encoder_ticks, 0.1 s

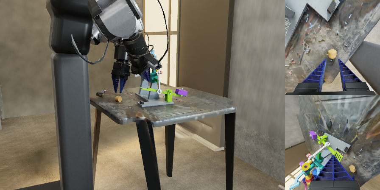R joints -11 -54 49 -138 -11 64 57, 276 -109 132, 49 25 -83, -82 -17 -54, 0. L joints -39 34 -62 -110 50 87 69, 185 55 58, -15 -14 -98, -79 -58 20, 41. Camera -218 -1180 325, 39 90 -22, 92 -40 0
1918,1431,2610,473,1923,2776,2696,0,1608,2431,1340,794,2617,3041,2831,41

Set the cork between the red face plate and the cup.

1918,1431,2610,473,1923,2776,2696,0,1619,2422,1326,820,2600,3018,2840,41
